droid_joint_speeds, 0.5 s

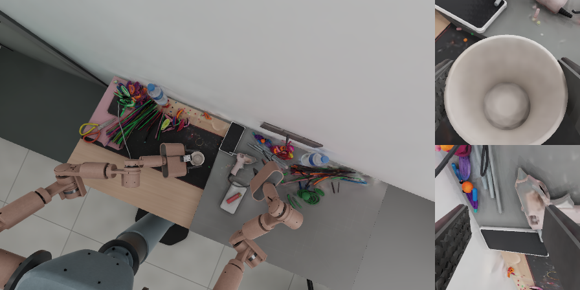R joints -53 74 112 -94 18 115 91, 579 -447 146, 38 14 -91, -89 33 -32, 50. L joints -131 -106 163 -65 -29 46 -13, 516 -163 89, 29 -67 -69, -89 -45 5, 67. Camera 534 -262 1249, 7 3 -100, 33 -94 0

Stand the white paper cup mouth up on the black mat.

[0.32, -0.15, -0.16, 1.07, -0.55, -0.19, 0.23, 0.39, 0.17, -0.12, -0.20, 0.14, 0.15, 0.04, 0.32, 0.21]
